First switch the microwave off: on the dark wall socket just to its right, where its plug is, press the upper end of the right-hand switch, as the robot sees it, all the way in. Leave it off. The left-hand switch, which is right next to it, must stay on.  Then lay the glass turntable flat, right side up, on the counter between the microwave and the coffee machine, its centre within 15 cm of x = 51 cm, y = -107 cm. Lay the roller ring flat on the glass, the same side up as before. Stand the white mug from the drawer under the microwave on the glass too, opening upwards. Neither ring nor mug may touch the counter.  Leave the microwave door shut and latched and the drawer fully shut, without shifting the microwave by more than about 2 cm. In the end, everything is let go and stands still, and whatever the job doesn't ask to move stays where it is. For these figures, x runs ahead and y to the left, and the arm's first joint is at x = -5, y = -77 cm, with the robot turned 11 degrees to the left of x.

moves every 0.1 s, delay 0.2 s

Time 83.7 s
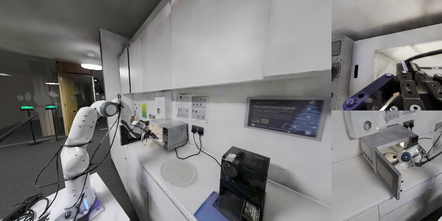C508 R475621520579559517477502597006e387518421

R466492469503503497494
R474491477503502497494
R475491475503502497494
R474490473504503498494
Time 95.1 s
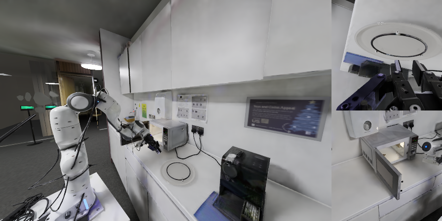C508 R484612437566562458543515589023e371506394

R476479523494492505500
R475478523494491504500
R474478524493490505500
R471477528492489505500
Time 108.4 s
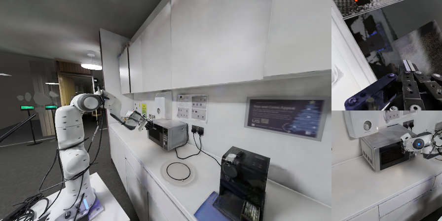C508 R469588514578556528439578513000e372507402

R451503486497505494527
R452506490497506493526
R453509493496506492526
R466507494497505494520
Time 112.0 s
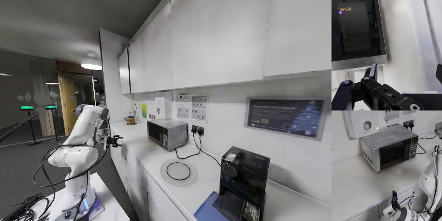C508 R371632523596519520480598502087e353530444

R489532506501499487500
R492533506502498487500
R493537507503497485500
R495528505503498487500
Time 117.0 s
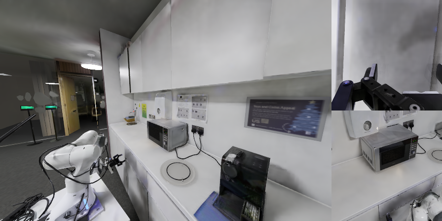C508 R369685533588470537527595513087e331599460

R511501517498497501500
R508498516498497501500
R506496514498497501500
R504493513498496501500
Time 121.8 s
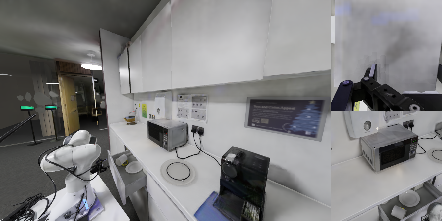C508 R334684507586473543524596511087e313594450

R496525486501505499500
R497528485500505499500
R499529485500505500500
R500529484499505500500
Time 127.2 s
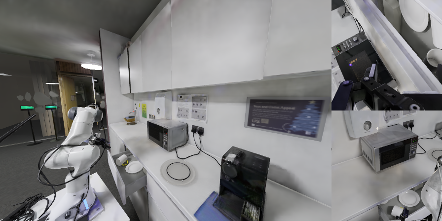C508 R346634506594532494474585546087e339532442

R531497504507502526500
R525500503505498526500
R520502502503495527500
R514504500501493527500
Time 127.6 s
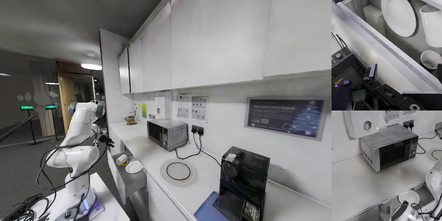C508 R355635508584554493458571556087e348522434

R511505500501492527500
R508505501500491526500
R506506502500489526500
R504507503499489526500
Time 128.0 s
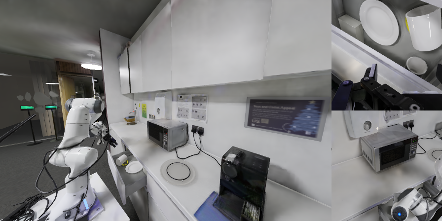C508 R360638508565576499438554557087e355514423

R504507503500488526500
R504508504500488526500
R504509505500488525500
R504511506501488525500
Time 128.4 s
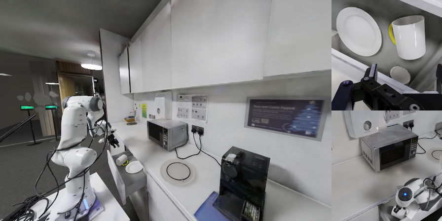C508 R361643507542591503422534552087e359510415

R504514508501487525500
R503516509501489519500
R503517510501491512500
R500517511501492507500
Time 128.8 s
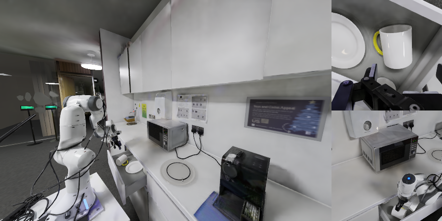C508 R362647506516599506412512546087e362509412

R496517512500493506500
R496516512500494505500
R498514513500495504500
R499513513500495504500
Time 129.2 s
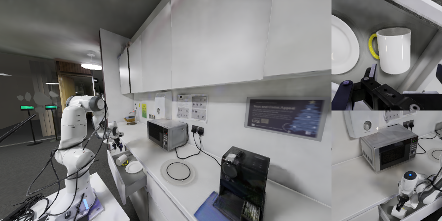C508 R363651505508599507410504543087e364510414

R499512513500495503500
R499512513500495503500
R499509513501495503500
R499506514501495502500
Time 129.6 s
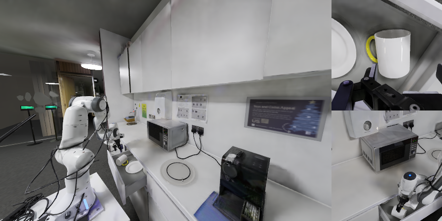C508 R363655505505600507409502542087e365511417

R499504513500495502500
R499503512500495501500
R499502513500496501500
R499502513500496501500
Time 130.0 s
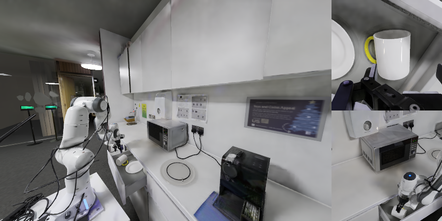C508 R363656506504600508409501542087e366512418

R499502512500496501500
R499502510
R499502507
R499501503
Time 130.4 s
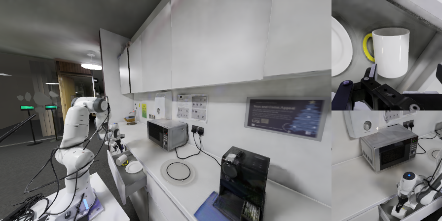C508 R363656508503600508408500539087e366512419

hold
R499499499
R499498498
R500498498
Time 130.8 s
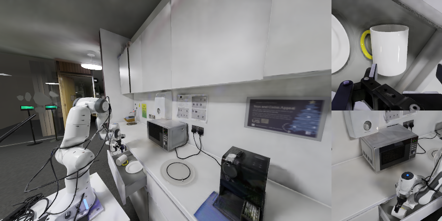C508 R363657509502600508407499538087e367513421

R500498498
R501498498
R501498498
R501498498
R501498498
R501498498
R501498498
R501499497
R500499498
R500500498
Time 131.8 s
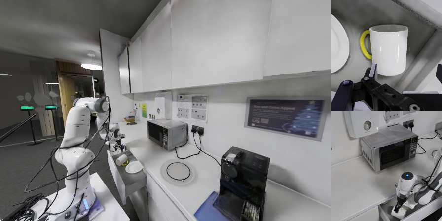C508 R363657509503600508407499537087e367513421

hold
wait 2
R505511495502500501500
R510522493505500503500
R515532492507499504500
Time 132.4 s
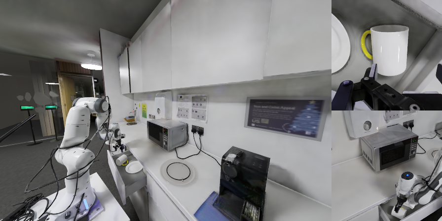C508 R363657509503600508407500537087e367513421

R517540493508498504500
R513541498507497504500
R509540503505496503500
R503537508504496502500
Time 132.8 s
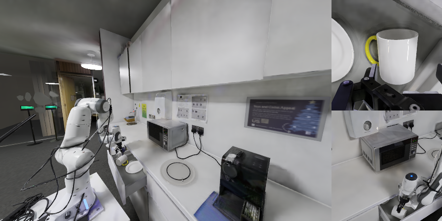C508 R367663505501599512408496539087e369514423

R499535511503496501500
R497532513503497501500
R496529515503498501500
R496526515503498501500
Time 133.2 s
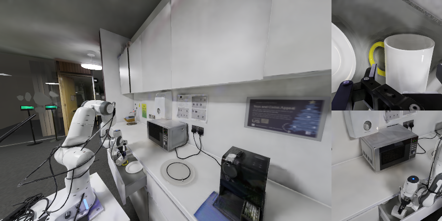C508 R369672504499599513408494538087e372519429

R497520513503499501500
R497518512503499501500
R498517511503499501500
R498517511503498501500
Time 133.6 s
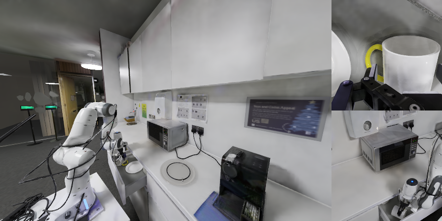C508 R369678505499599513407494537087e372522434

R498518511502498501500
R497518511
R498517510
R498514510
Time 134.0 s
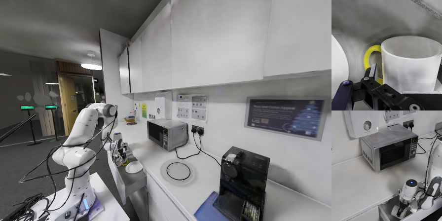C508 R369680506499599513407494537087e372524437

R498511509503499501500
R498509508503499501500
R498508508503499501500
R498508507
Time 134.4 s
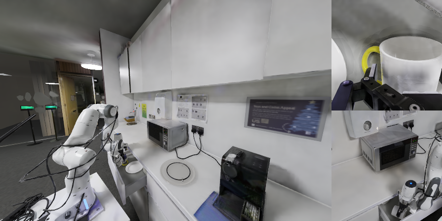C508 R369682506499599513407494537087e372526438

R498508506
R499506504
R499504503
R500501502
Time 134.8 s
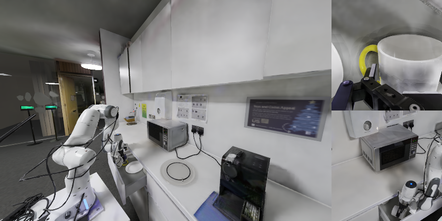C508 R368683508498599515407493536087e373527440

hold
R500497500
R500498499
R500498498
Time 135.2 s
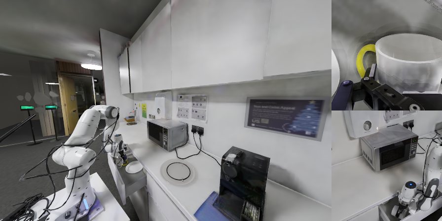C508 R368685508498599516407492536087e373528441

R500498498
R500498498
R500498498
R500498498
R500498498
R500498498
R500498498
R500498498
R500498498
R500499498
R500499498
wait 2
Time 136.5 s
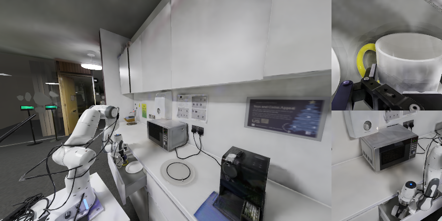C508 R368684508498599516407492536087e373528440

hold
hold
R500501500500500500460
R500501500500500500460
R500501500500500500460
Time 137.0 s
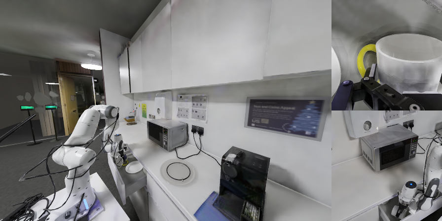C508 R368684508498599516407492536086e373527440

R500501500500500500460
R500501500500500500460
R500501500500500500460
hold
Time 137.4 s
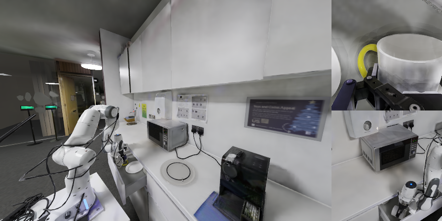C508 R368684508498599516407492536082e373527440

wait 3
R499490499
R497479497
R495463495
R493449494
R493432493
R493421491
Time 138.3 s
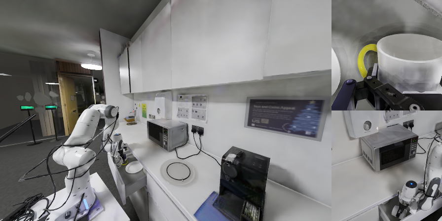C508 R367681507497599516407492536082e373525437

R493415488
R494413485
R497436486500498497490
R500459488500498497490
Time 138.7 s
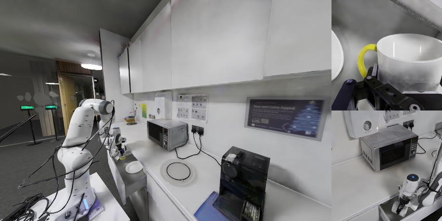C508 R363662507496599516408490538082e372515423

R501480492500498498490
R501491496
R501495501
R500494504
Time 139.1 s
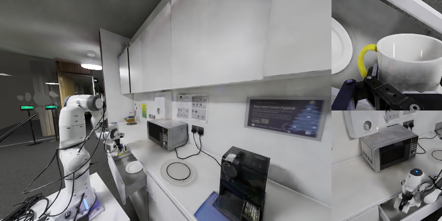C508 R363650503499599515408493538082e364508410

R499493505
R498493505
R498494505
R499496504
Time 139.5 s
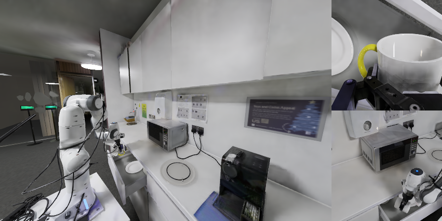C508 R363650503498599515407492537082e364508409

R500498502
hold
hold
hold
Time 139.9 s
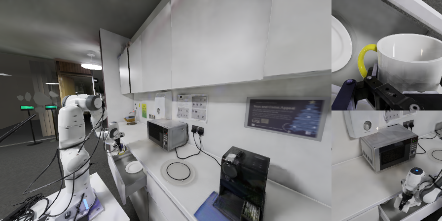C508 R363649504498599516407492536082e363508408

R507479492495497498490
R513457485491494497490
R525440477487491495490
R533431472485489493490
R539442470485489493490
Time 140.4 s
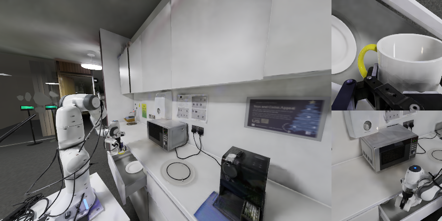C508 R365644501498600508406495533082e360507405

R541456471486490494490
R543469473487491495490
R536483481490493495490
R538486483489493495490
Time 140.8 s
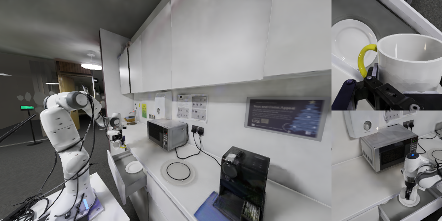C508 R373627493503600493403504523082e352505394

R540485482488492495490
R545482480487491494490
R539485486490493495490
R540485485490493495490
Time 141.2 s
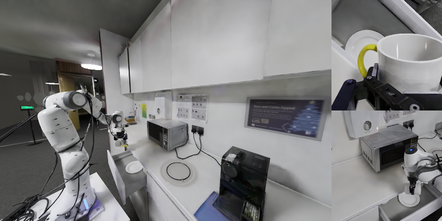C508 R382621486507598482401509514082e352505392

R542485483489492494490
R547484480487491494490
R540488486490493495490
R543490486489493495490
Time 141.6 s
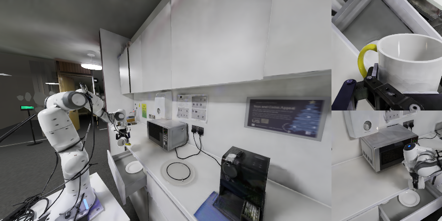C508 R391616480512595472401514506082e352505392

R545491485488493495490
R550491482487492494490
R543494488490494495490
R545496487489493496490
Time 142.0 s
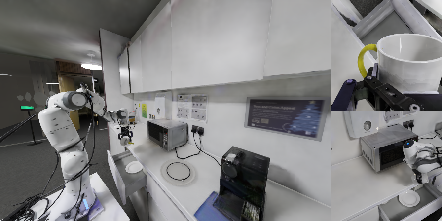C508 R401612473517591463402518497082e354505393

R547496486488492495490
R552496483487492495490
R544498488490493496490
R546499488490493496490
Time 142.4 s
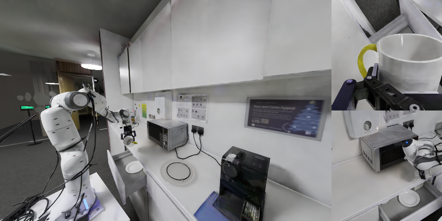C508 R411609467523586455403520488082e356505394

R548499487489493495490
R553499484487492494490
R545501489490493495490
R546502489490493496490
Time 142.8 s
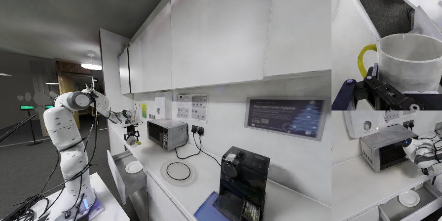C508 R422608462528581448404521480082e359505396

R548503488489493496490
R553502485488492495490
R545503489490493496490
R546504488490493496490
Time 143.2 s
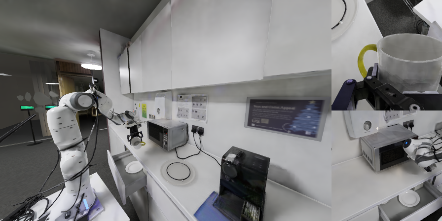C508 R432607457534575443406521473082e362505398

R548504487489492495490
R554503485488491494490
R545504489490493495490
R546505488490493496490
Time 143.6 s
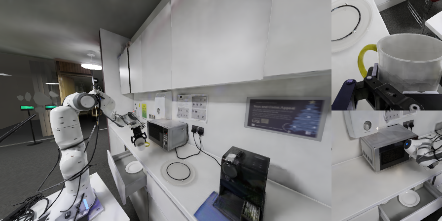C508 R443607451539568438409521465082e366506400

R548505488489492496490
R553504487488491495490
R545505490490492496490
R546506490490492496490
